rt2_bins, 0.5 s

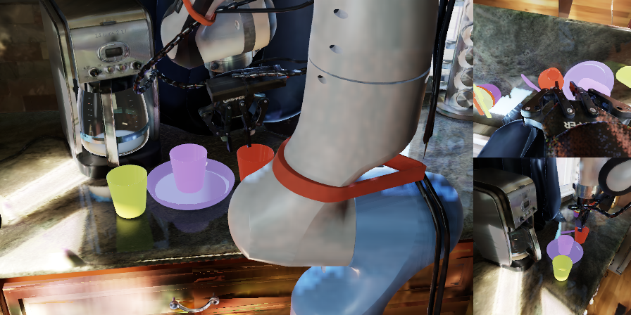R 474 70 117, 3 -12 -99, -18 98 -12, 34. Camera -485 170 639, 86 -9 -50, -10 -100 0

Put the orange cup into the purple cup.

0 128 128 114 128 128 128 156
